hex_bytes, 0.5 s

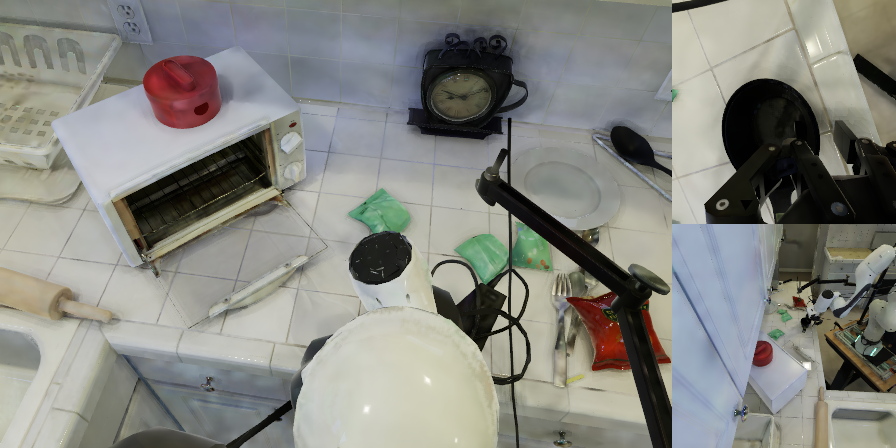R 147 808 348, 30 95 10, -48 24 -84, 33. Camera 840, 0 80 59, 100 0 0

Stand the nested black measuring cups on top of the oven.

7FF7FF7FC80A7EB805FF7
